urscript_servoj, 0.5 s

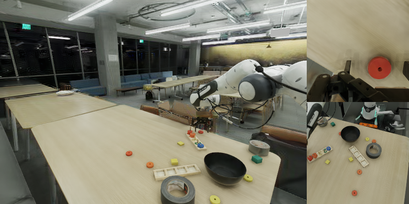R joints -20 53 -15 -72 15 123 17, 645 -384 11, -1 2 -100, 82 57 0, 79. Camera 189 554 508, 69 -68 -26, -71 -71 -1
servoj([-0.3578, 0.9173, -0.2642, -1.2593, 0.2600, 2.1513, 0.2963])
rq_move(14)

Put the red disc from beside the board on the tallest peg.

servoj([-0.3526, 0.9237, -0.2688, -1.2442, 0.2553, 2.1610, 0.3363])
rq_move(16)
